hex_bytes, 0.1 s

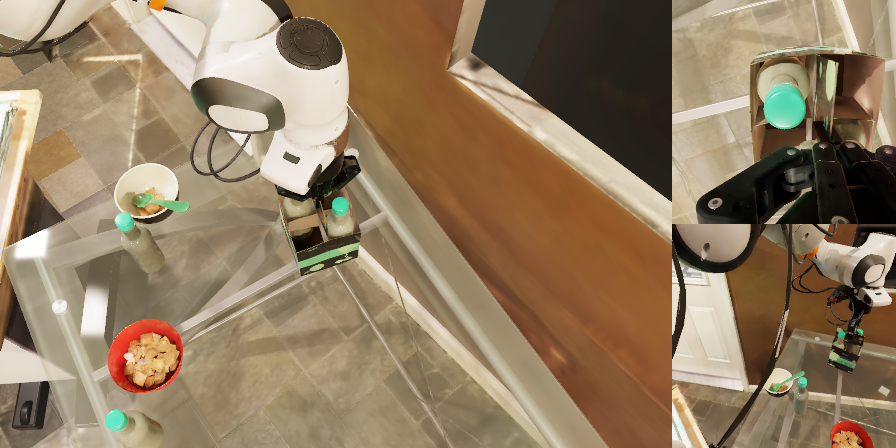R -27 798 453, -1 100 4, 95 0 30, 3. Camera 971, 0 89 45, 100 0 0

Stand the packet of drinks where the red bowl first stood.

813808824800800800FF4
